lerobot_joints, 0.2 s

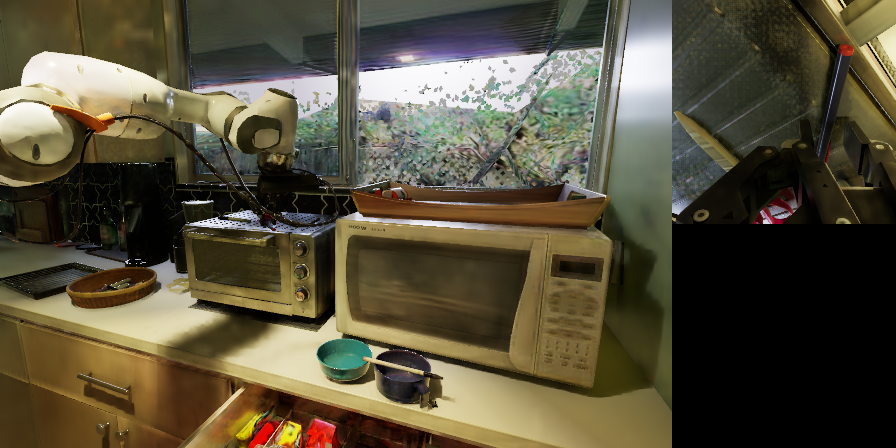R joints 1 31 -9 -64 29 106 -70, 772 22 273, 23 35 -91, -84 54 0, 30. Camera 33 -602 438, 86 48 -18, 48 -87 -1
{"j1.pos": 0.6, "j2.pos": 30.9, "j3.pos": -8.8, "j4.pos": -63.9, "j5.pos": 28.7, "j6.pos": 106.3, "j7.pos": -69.5, "grip.pos": 34}

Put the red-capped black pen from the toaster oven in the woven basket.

{"j1.pos": 0.6, "j2.pos": 31.5, "j3.pos": -8.7, "j4.pos": -63.6, "j5.pos": 28.9, "j6.pos": 106.6, "j7.pos": -69.1, "grip.pos": 22}
